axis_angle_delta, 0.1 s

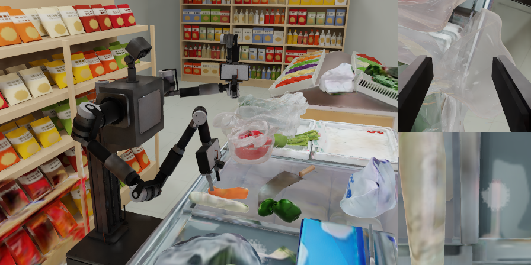R 604 -312 159, 22 1 -98, 2 -100 0, 81. L 475 366 351, -3 1 -100, -95 -30 2, 33. Base. Camera 1040 -1626 877, -34 88 -34, 93 36 0

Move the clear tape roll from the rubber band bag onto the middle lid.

right position: 0.0 0.0 0.0; rotation: -0.19 0.01 0.98 0.1; gripper: 8.1
left position: 0.1 -0.2 -0.1; rotation: 0.53 -0.02 -0.85 0.7; gripper: 3.2
